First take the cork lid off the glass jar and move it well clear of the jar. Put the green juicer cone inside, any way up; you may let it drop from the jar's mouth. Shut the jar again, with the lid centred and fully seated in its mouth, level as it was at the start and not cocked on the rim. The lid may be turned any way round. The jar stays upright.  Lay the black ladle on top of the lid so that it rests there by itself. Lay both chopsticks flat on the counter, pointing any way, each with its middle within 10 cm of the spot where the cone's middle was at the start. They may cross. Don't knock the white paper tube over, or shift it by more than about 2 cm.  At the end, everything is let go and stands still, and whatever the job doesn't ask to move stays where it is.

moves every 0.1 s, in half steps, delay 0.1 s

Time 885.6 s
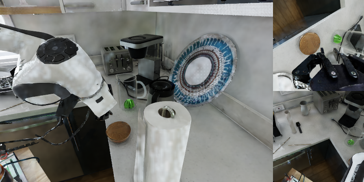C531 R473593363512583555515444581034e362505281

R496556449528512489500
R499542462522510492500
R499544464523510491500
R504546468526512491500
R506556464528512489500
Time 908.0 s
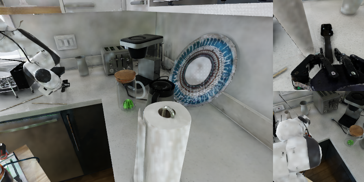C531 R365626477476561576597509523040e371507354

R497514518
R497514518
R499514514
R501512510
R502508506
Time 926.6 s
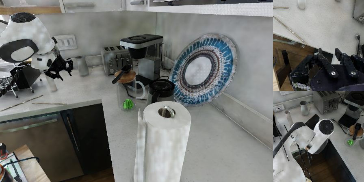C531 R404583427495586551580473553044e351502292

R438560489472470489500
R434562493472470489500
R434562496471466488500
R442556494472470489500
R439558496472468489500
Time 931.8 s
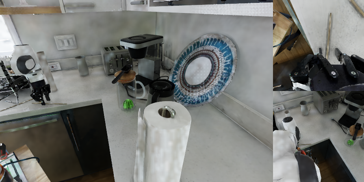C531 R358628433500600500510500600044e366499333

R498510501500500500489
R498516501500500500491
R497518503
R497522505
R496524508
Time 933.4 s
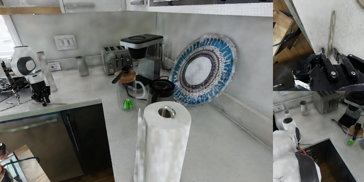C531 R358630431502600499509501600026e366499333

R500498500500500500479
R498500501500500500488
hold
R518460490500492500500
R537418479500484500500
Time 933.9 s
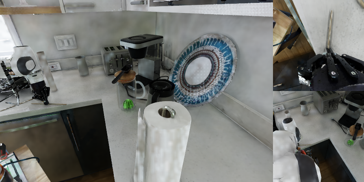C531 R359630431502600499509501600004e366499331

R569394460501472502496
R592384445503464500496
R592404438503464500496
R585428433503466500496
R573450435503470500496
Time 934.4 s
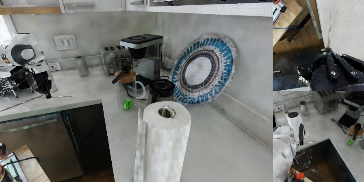C531 R372613424502600498493502600004e360498317

R551470452503476500496
R551476454501476502496
R555476453501476502496
R565474447501474502496
R556478458501478502496
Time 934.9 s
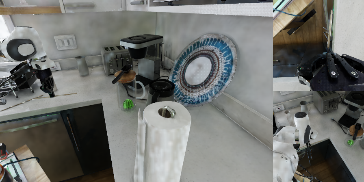C531 R384606415502600499479502598004e357498306

R559478455503478500496
R565480453502476499496
R577480445500472497496
R568484453500476497496
R572486452500476497496
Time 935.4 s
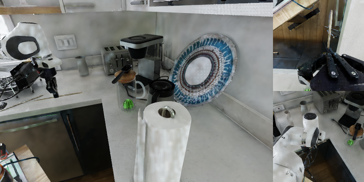C531 R395602407500600500466500594004e356500299

R576488451499476496496
R585488446499474496496
R572490455499478496496
R573490453500478497496
R576492451499476496496
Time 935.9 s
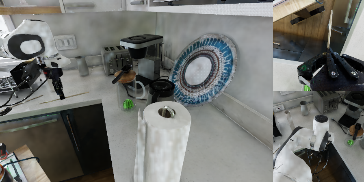C531 R408599398500600501454500589004e356501294

R585492446499474496496
R572496455499478496496
R575498455499478496496
R579498454499476496496
R589500448497472497496
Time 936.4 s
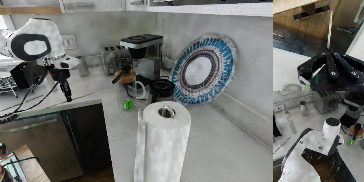C531 R420598390500600501443499582004e356501292

R576500457497478497496
R580500458499478496496
R585502462499476496496
R596502458499472496496
R586502469499478496496
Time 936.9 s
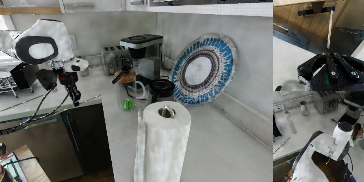C531 R432599381500600501433499574004e357501291

R594506472499478496496
R601510474498476494496
R612514471498474494496
R600514478498478494496
R602518479498478494496
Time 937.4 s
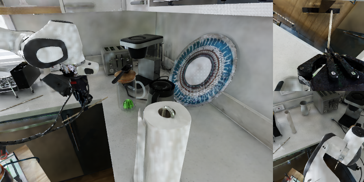C531 R444600374499600502423498564004e361500293

R608520479496476493496
R618524476496474493496
R604522480496478493496
R608526482496478493496
R610532485496476493496
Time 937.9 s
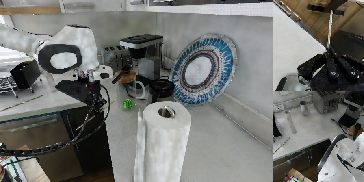C531 R457603369498600503416497554004e368499298

R619536486496474493496
R604532490498478494496
R603538501498478494496
R606544510498476494496
R614550514498474494496
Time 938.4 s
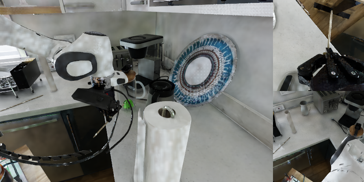C531 R471608365499600502410498543004e376498307

R600544512498478494496
R598552522498478494496
R593554529498478494496
R588554533498478494496
R580550529496480493496
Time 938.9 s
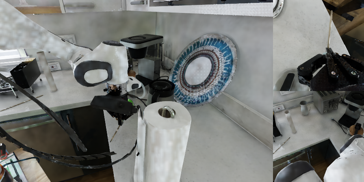C531 R483616367498600503405497531004e385499319

R566548522496484493496
R553544516496488493496
R544540512496492493496
R539536509498494494496
R535530510499494493496
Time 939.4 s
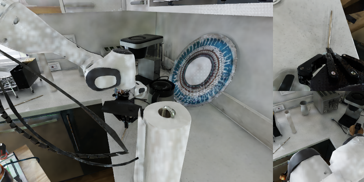C531 R488623370498600502403498524004e391501328

R535528510499494493496
R533528508499496493496
R532528510499496493496
R532526510499496493496
R531520508499496493496
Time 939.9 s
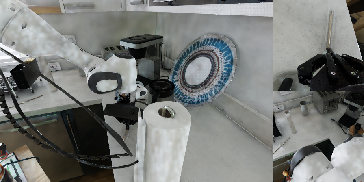C531 R489627370498600502403498524004e393502331

R529514509499496493496
R528510508499496493496
R528510508499496493496
R528510508499496493496
R524510506499496496496
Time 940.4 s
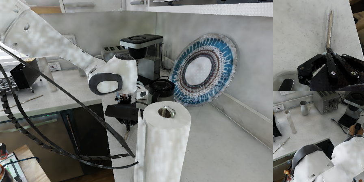C531 R490628371499600502403499523004e394503332

R517508504
R511506501
R504502499
hold
R497496497
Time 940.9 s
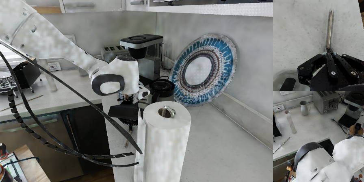C531 R493629372501600501402501521004e396504334

R497496497
R497496500
R496496501
R496496501
R496496501
R496496501
R496496498
R496496498
R496498498
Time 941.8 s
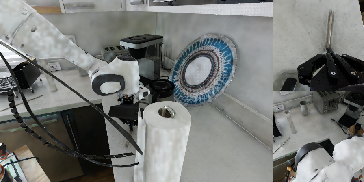C531 R493629371501600501402501521004e396504334

R496500498
R493502498
R493502498
R493502498
R496502498
R496500498
hold
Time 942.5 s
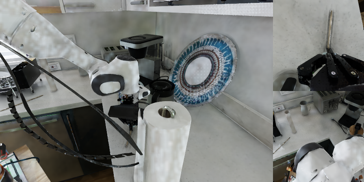C531 R493629371501600502402500521004e396504334

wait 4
R500498500500500500540
R500494500500500500540
R500466500500500500539
R500438500500500500530
R471420506499504498521
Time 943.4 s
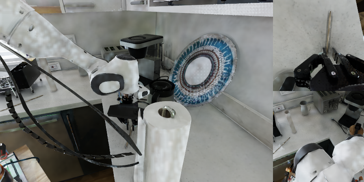C531 R492627371500600502402500521028e394503332

R444410514497508497512
R420424523497510497500
R404444529499512498500
R398462529499512498500
R422478516499510498500
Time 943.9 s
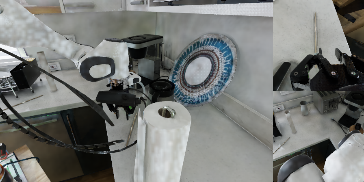C531 R482614375500600502403500524045e386499322

R425484517499510498500
R423484518499510498500
R414484523497512500500
R430486520497510497500
R427486520497510497500
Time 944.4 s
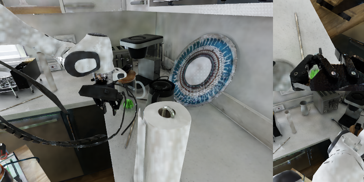C531 R467610380500600502404499528045e378498313

R425486519497510497500
R416488524497512497500
R433490520497510497500
R430490520497510497500
R426492521499512498500
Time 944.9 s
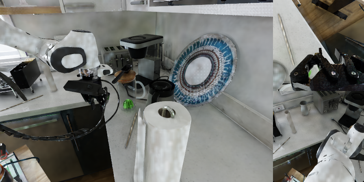C531 R452608385500600502405499532045e372498306

R419492525499512498500
R433494520499510498500
R430494523499510498500
R427494525499512498500
R415494530499512498500
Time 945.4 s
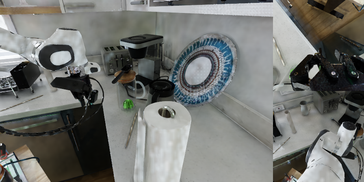C531 R439606389500600501407500535045e368498301

R430496526499510498500
R425496527500512500500
R422496529501512502500
R412496533501514502500
R427498528501512502500
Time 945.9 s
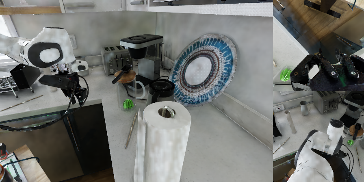C531 R425606394501600500408501539045e365499298

R425498529501512502500
R421498530501512502500
R414498534500512503500
R427500528498510501500
R425500529498512501500
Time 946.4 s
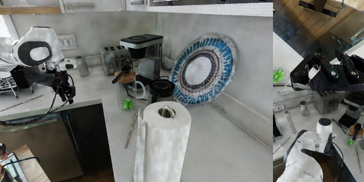C531 R410605399501600501410501543045e363499296

R422502532500512500500
R412502535501514502500
R427502528501512502500
R425502529501512502500
R423502534501512502500
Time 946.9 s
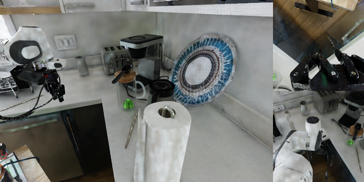C531 R396606404501600500412501547045e362499296

R412504538500512503500
R428504535501510502500
R426504539501510502500
R423506545500512503500
R412508554500514503500
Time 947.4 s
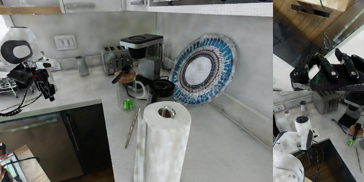C531 R383606407502600500414501551045e361499296

R426508552500512503500
R423508555501510504500
R420510557501512504500
R410512561503512503500
R423510555503510503500
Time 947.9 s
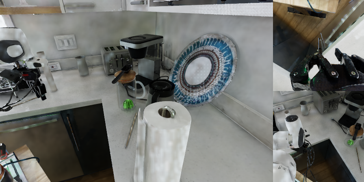C531 R369607412502600499416502554045e361499300

R419512556501510504500
R416514558501512504500
R404514563501514504500
R417514557501512504500
R415516557501510504500
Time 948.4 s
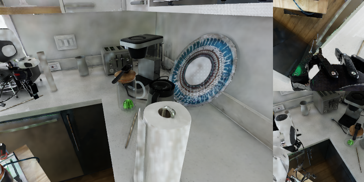C531 R356608417503600500419502558045e361498306

R413518558501512504500
R403520562501512504500
R418518554501510504500
R416520556501510504500
R416522558501510504500
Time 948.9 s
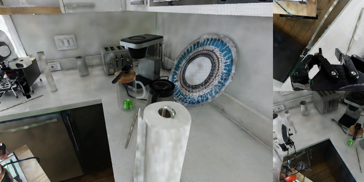C531 R341610423501600500421501562045e361498314

R406526562500512503500
R420524555500510503500
R416530556500510503500
R415534557500510503500
R413536558503510503500
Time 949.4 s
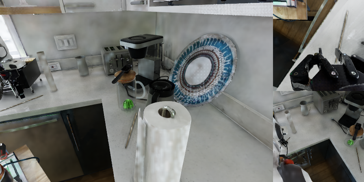C531 R329613428501600499424502565045e361498324

R419534553501510504500
R438544545501508504500
R457548539501508504500
R469550534500506503500
R474546528500506503500
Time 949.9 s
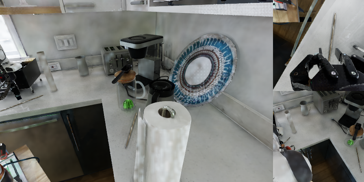C531 R319619432501600499426501567045e362500334

R475540526503506503500
R474534525503506503500
R475530524
R477530522
R478530521
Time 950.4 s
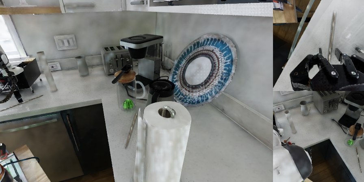C531 R318624433501600499427502568045e362501339

R480528522
R481522521
R481518521
R483514520
R483512520
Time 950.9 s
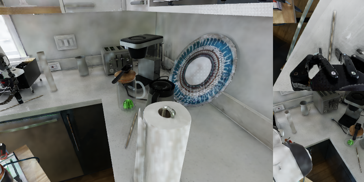C531 R317626433501600499427502568045e362502341

R483512520
R483512520
R486510517
R492508512
R496506508
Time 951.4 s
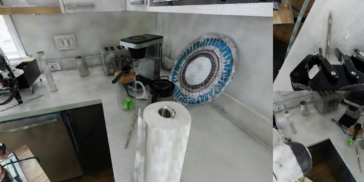C531 R315627435500600500427500569045e362502343

R501502504
hold
R502496499
R500496497
R502496496
R503496497
R503498497
R503498497
R503498497
R503498497
R503498497
R503498497
R503498497
R503498497
R505500496
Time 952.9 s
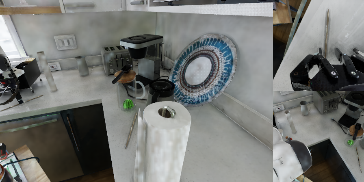C531 R315628436500600500428500569045e363503344

R503500495
R503502495
R502502496
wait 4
R503504497500500500492
R506508495500500500493
R506508495500500500494
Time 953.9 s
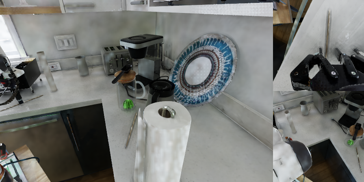C531 R315628436500600500428500569040e362503344

R503512497
R501514502
R500516503
R498518507
R496522508
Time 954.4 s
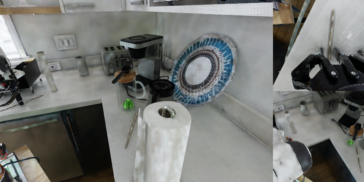C531 R317630434501600499428502569037e363503344

R495524510
R492526509
R500500500500500500500
hold
hold
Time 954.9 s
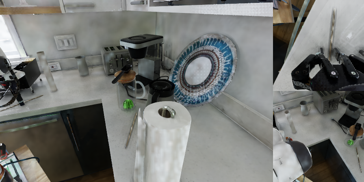C531 R317630434501600500428501569037e363503344

hold
R500498500500500500463
R500496500500500500463
R500498500500500500465
R499498498500500500475
R499500498500500500484
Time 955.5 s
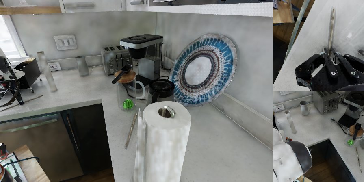C531 R317630434501600500428501569012e363503343

R499500498500500500493
hold
hold
R510456494500498500500
R522412489500496500497
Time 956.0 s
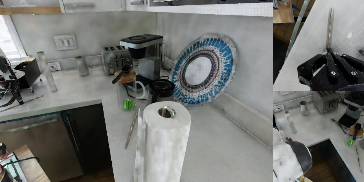C531 R317630434502600500428501569004e362502342

R546400477498492501497
R565406468500490500497
R578424462500490500497
R562456465498490501497
R565472463498490501497
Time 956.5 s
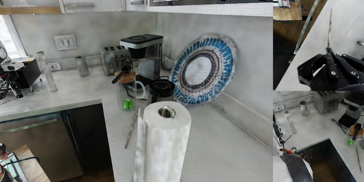C531 R326615431502600500426502567004e362499329

R570480459498490501497
R580480455498490501497
R564482464500490503497
R567482461500490503497
R570484459500490503497
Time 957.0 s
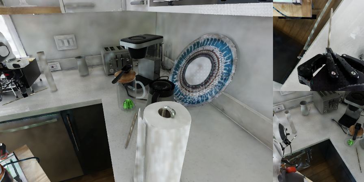C531 R339611425503600500424502565004e362498317

R580484455500488503497
R565488466500490503497
R567488464500490503497
R569490460500490503497
R579490457498488501497
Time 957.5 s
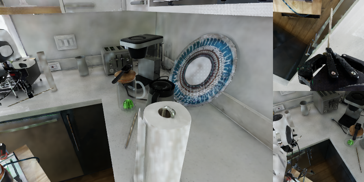C531 R352608418503600500421502562004e362498307

R564490464500490503497
R567490464500490503497
R571492463500490503497
R580492458498488501497
R567494467498490501497
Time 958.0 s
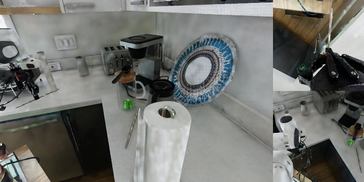C531 R365607411502600500419501559004e362499299

R571494466500490500497
R577494464502488499497
R588494459500488497497
R574494466500490497497
R575492465499490498497
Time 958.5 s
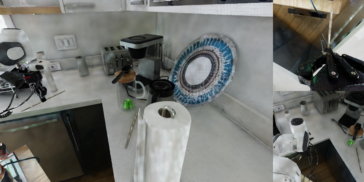C531 R378607405500600500417500556004e362500293

R578494462499488498497
R590494460499488498497
R575494468500488497497
R577494466500488497497
R580494464500488497497
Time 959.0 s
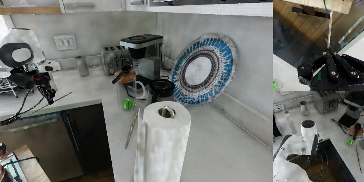C531 R391606399500600500415500553004e361502288

R588496459499488498497
R574496466499490498497
R577496466499490498497
R581496465497488497497
R591496459499488496497
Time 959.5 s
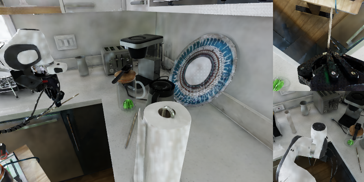C531 R404606392500600501413500549004e361503286

R577494466497490497497
R578494465499490498497
R584494466499488498497
R594492462499488498497
R580492471499490496497
